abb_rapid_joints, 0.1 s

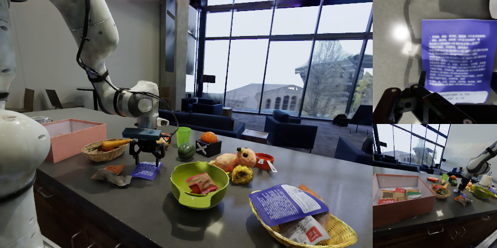R joints 3 3 -5 -145 1 147 -20, 452 -16 26, -2 0 -100, -29 96 0, 85. Camera -127 -444 382, 89 39 -23, 41 -91 4
MoveAbsJ [2.8,2.8,-4.7,-145.3,1.3,147.2,-20.0], vmax, fine, tool0;
g_MoveTo 84.6;

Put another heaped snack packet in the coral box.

MoveAbsJ [2.8,5.3,-4.4,-145.8,1.9,151.3,-21.4], vmax, fine, tool0;
g_MoveTo 84.0;
